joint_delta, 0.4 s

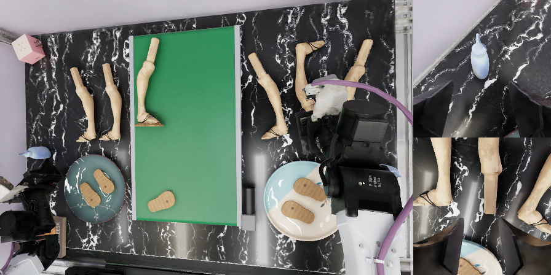R joints -6 115 89 -36 -11 -18, 464 -325 88, 49 15 -86, 27 -96 -2, 47. L joints 12 94 21 56 -22 -6, 356 451 74, 78 57 -27, 59 -81 -1, 75. Camera 453 -198 705, -1 20 -98, -1 -98 -20

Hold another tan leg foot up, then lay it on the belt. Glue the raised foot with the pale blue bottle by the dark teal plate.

R495517519525502509499 L500500500500500500501
